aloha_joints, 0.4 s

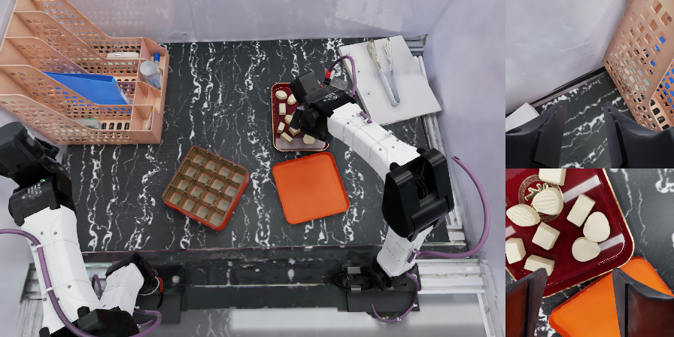R joints 27 112 86 -46 21 50, 394 -144 81, 44 -19 -88, -44 -90 -3, 66. L joints 28 60 54 -22 -28 -22, 259 518 245, 47 78 -42, 88 -46 13, 39. Camera -10 23 894, 34 0 -94, -1 -100 -1
[0.488, 1.053, 0.949, -0.386, -0.488, -0.387, 0.43, 0.474, 1.948, 1.503, -0.795, 0.365, 0.881, 0.71]

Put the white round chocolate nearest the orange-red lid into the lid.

[0.488, 1.053, 0.949, -0.386, -0.488, -0.387, 0.44, 0.489, 1.981, 1.475, -0.775, 0.413, 0.917, 0.71]
